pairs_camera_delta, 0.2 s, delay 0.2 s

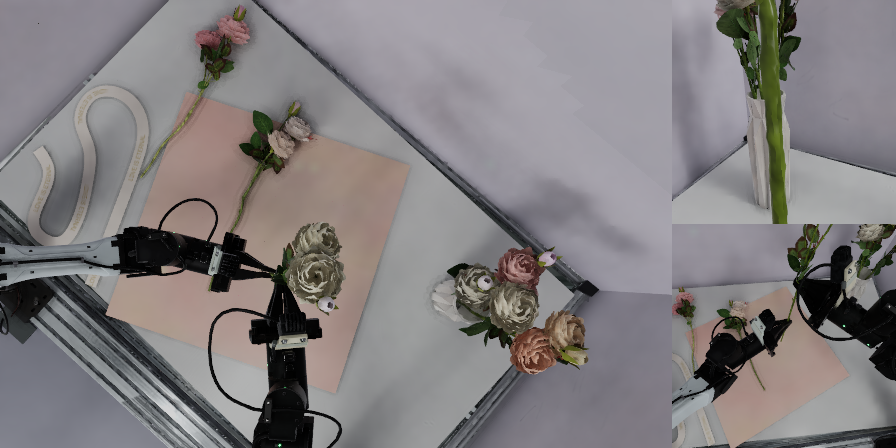R -80 78 909, -6 -100 2, -98 6 -21, 4. L -108 85 1054, 97 24 -6, -24 97 -5, 3. Camera 1350, 0 -8 -100

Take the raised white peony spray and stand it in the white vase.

R: position x=+0 y=+1 z=-1 rotation rx=+0.2 ry=+2.2 rz=-0.2 grip=-4 | L: grip=-3
